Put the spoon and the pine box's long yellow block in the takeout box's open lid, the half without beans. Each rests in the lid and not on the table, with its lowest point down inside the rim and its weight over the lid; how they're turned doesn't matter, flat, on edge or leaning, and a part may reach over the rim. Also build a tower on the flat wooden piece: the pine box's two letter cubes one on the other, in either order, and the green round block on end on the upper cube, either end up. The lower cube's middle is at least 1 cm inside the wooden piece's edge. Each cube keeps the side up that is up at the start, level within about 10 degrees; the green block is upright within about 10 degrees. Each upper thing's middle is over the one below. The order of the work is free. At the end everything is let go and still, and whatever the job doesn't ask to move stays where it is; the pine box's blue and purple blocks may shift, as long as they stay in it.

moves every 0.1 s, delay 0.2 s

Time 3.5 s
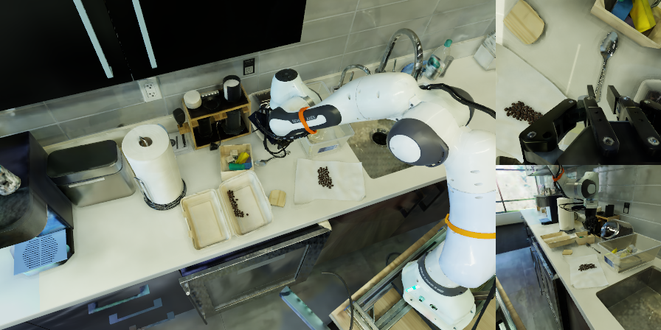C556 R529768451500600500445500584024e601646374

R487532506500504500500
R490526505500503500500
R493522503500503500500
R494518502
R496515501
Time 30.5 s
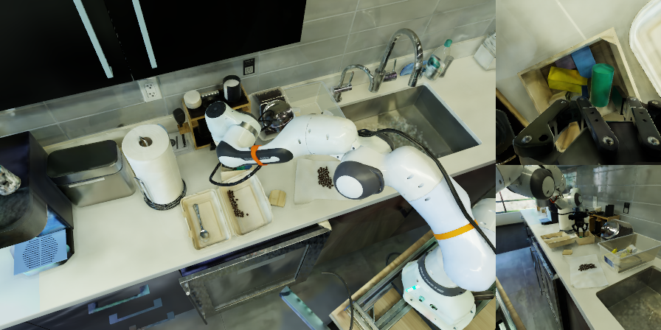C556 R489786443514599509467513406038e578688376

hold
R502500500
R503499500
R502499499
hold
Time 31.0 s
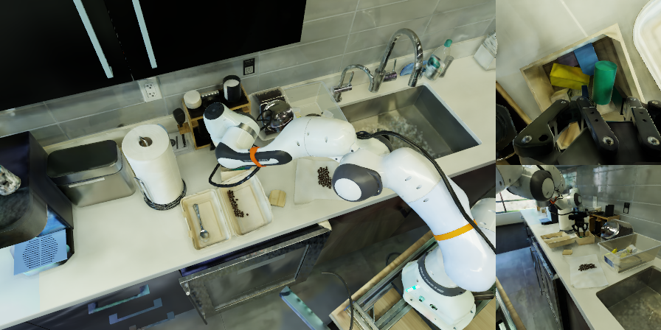C556 R488786444515598510469515406038e577689376

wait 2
R500500497
R500500495499502500500
R502502495
R503504495
R504506495
R505508496
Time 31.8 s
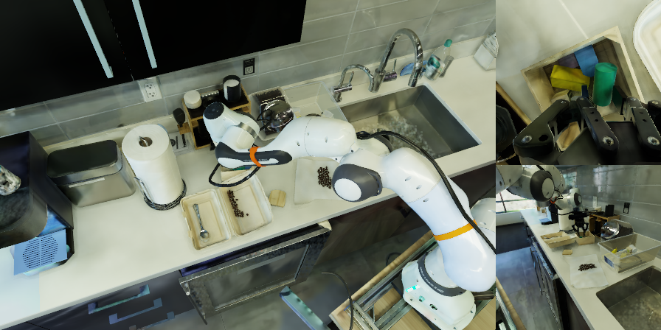C556 R489786444516598510469515406038e577690376

R504509497
R502509499
R502509500
R502510500
R501508500
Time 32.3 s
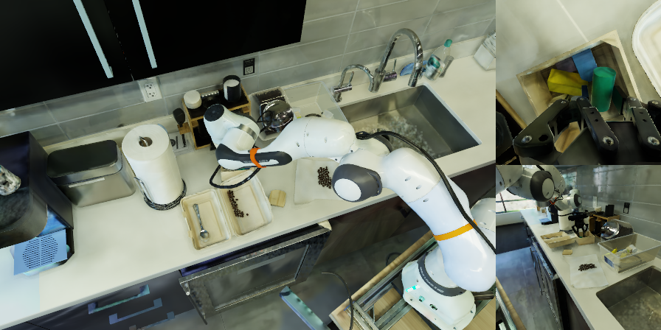C556 R490788443517598509469514406038e577690376

R500506500
R500500500500500500500
R500500500
hold
hold
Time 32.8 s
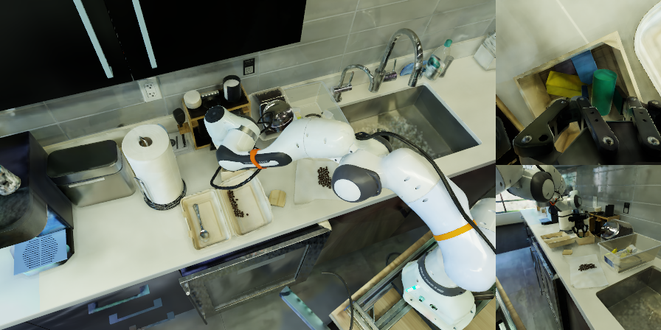C556 R490790443517598509469514406038e577690376

R500502500500500501500
R500504500501501502500
R500504500
R500503500
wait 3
R502498499
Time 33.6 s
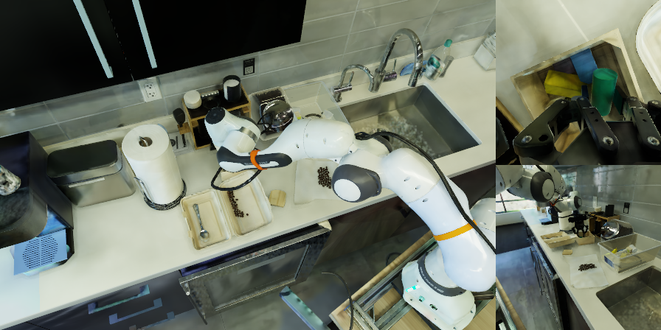C556 R490791443516598510469514406038e577690376

R502497498
R502497498
R501498499
hold
hold
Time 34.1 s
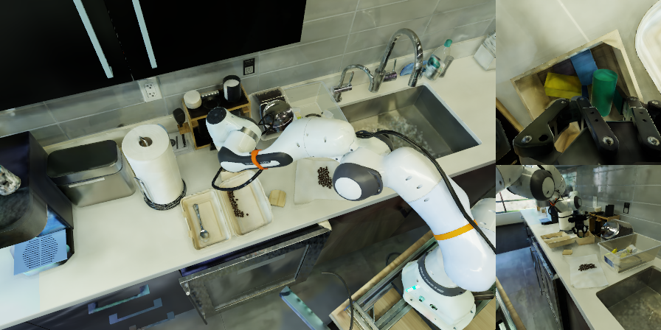C556 R490791443516598510468514406038e578689376

hold
hold
hold
R499501501500500500461
R499501500500500500461
R499501500500500500465
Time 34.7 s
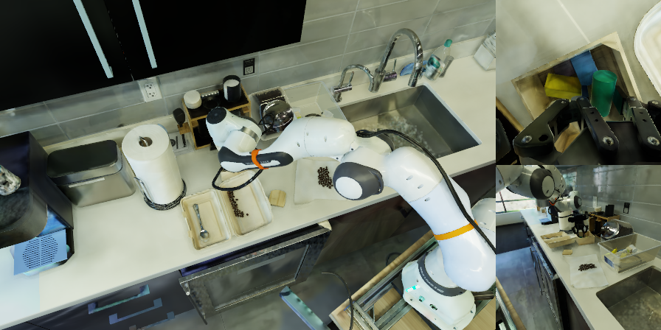C556 R491790442516598510468515406037e578688376

R499501500500500500471
R499501500500500500471
R499501500500500500471
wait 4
R500494498
R502488495
R500474494
R499461492
R500447490
